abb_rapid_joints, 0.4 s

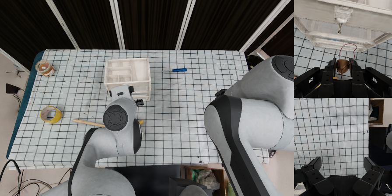R joints 0 -40 0 -153 1 112 45, 333 -247 317, -1 1 -100, -100 0 1, 85. L joints 33 -28 -74 -162 -58 170 -50, 404 90 174, 45 1 -89, 27 -95 13, 26. Camera 156 -3 885, 37 2 -93, 9 -100 1
T_ROB_R: MoveAbsJ [-0.1,-40.1,-0.2,-152.5,0.7,112.2,44.7], vmax, fine, tool0;
T_ROB_R: g_MoveTo 84.9;
T_ROB_L: MoveAbsJ [33.1,-28.1,-73.8,-162.4,-58.1,170.3,-50.2], vmax, fine, tool0;
T_ROB_L: g_MoveTo 26.1;

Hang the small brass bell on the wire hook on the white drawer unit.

T_ROB_L: MoveAbsJ [40.2,-26.6,-81.8,-162.5,-58.9,173.5,-52.7], vmax, fine, tool0;
T_ROB_L: g_MoveTo 0.3;
